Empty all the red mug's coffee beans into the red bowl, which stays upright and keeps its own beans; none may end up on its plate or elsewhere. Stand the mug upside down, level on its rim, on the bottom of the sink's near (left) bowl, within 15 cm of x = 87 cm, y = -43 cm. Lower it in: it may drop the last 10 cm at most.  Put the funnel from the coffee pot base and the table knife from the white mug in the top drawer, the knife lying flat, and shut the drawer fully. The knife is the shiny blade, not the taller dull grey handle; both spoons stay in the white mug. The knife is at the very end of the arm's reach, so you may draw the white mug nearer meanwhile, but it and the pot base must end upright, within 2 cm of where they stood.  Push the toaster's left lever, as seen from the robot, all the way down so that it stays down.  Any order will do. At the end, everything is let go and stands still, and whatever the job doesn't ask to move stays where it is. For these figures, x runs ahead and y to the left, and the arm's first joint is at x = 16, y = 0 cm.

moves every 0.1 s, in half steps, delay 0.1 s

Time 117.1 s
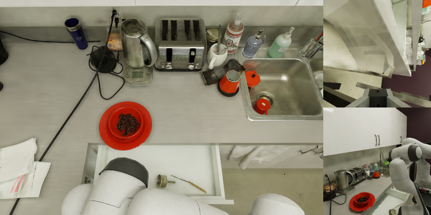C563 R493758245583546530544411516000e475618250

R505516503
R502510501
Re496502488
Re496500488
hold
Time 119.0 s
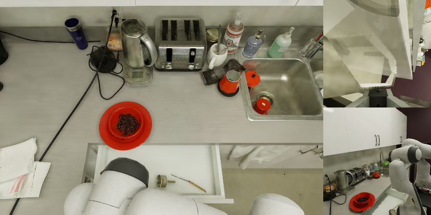C563 R494760251584545531543411516000e475619250

R503502553499492497500
R502502562502490497500
R503502564502490497500
R503502572502488497500
R503502574502488497500
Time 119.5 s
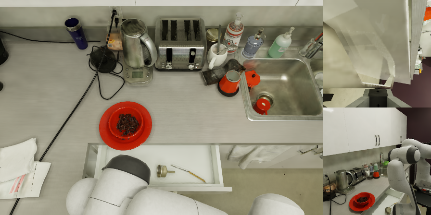C563 R495760265581543539539410518000e475620252

R502502576503488495500
R502502576503488495500
R500502575503488495500
R500502575501488496500
R500502575502486497500
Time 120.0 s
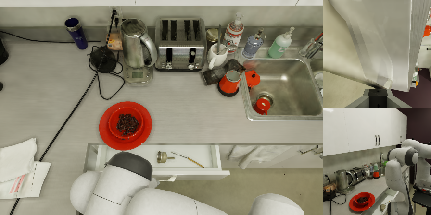C563 R495759284578539549533408521000e476621254

R501502578502484497500
R500502575503482495500
R500502575505482496500
R500504575504480498500
R500504575502478497500
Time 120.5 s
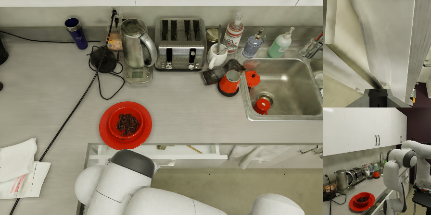C563 R495759304569535563526406523000e476624256

R500504572502480497500
R500504565504482498500
R499504545501486498500
R498504535501488498500
R499502531503490499500
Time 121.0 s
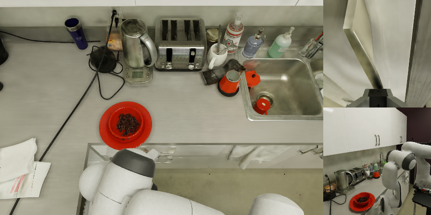C563 R496760316562532572521405525000e477626256

R499502531503490499500
R498502528503494499500
R497502522
R498502513
R498502513
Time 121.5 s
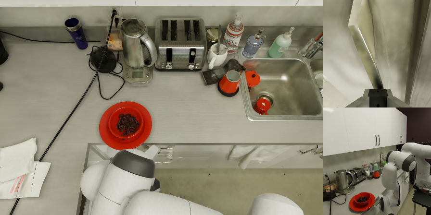C563 R496760321559531575519405524000e477628257

R498502518500498500500
R498502518
R498502518
R498502518500498500500
R498502513
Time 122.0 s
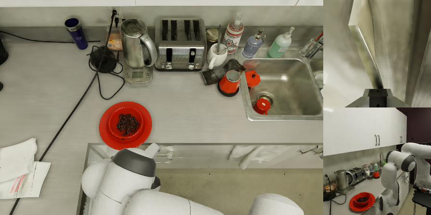C563 R496760323558531575519405524000e477628257

R497502512
R497502512
R497502512
R497502512
R497502512
R497502512
R497502512
R497502512
R489494495500498500519
R482486481500498500519
R480482472500498500516
R493486478
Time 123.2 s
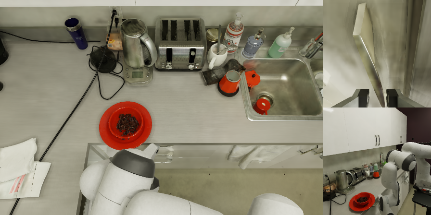C563 R493757320557531576519405525020e477626256

R496492488500502500518
R496494488500502500518
R491492484500502500511
R494492484
R493492488
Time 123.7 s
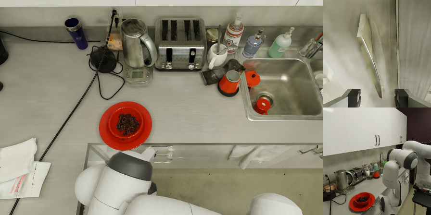C563 R491756316557531576519405525040e476623254

R495492489
R494492487
R498494489
R499496494
hold
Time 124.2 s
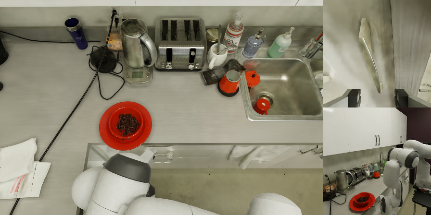C563 R490754314557531576519405525040e475622253

hold
hold
hold
hold
hold
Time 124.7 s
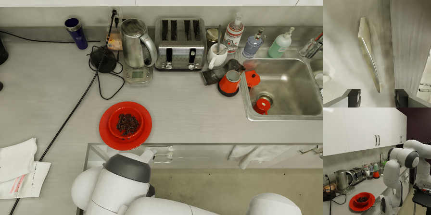C563 R490754314558531576519405525040e475622252

hold
hold
hold
hold
hold
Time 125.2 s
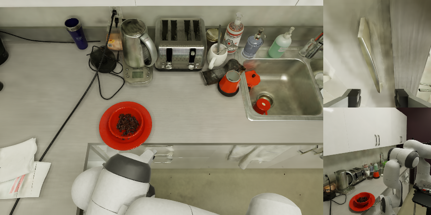C563 R490754314558531576519405525040e475622252

hold
hold
hold
hold
hold
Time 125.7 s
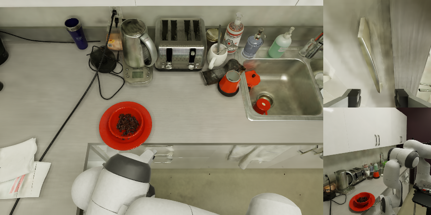C563 R490754314558531576519405525040e475622252

done
